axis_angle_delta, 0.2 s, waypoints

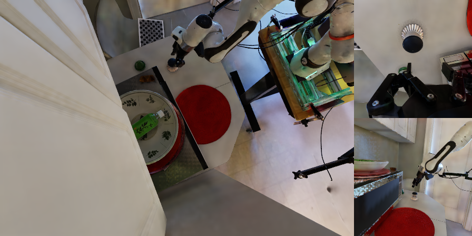R 684 -285 158, 39 -7 -92, 19 98 1, 66. Camera 842 193 1249, -5 -14 -99, -94 35 0

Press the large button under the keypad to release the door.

position: 1.4 4.3 -2.1; rotation: 0.00 -0.62 0.79 14.0; gripper: 4.6
